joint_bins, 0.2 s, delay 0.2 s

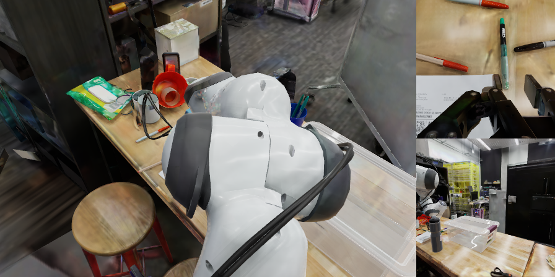R joints 27 33 20 -107 55 155 79, 474 549 66, -5 65 -76, 100 7 -1, 33. Camera 2 -9 807, 47 52 -71, 74 -68 0

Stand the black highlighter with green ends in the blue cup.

128 128 128 128 128 128 128 96
